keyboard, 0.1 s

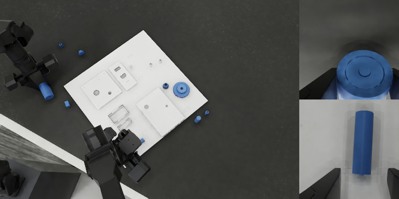R -66 854 86, 31 90 31, 71 0 -70, 31. L -394 866 316, 26 87 -42, 86 -1 51, 30. Camera 897, -1 96 29, 100 1 0

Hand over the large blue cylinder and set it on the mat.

R> d2 f5 w2 x1 L> f2 s1 x6
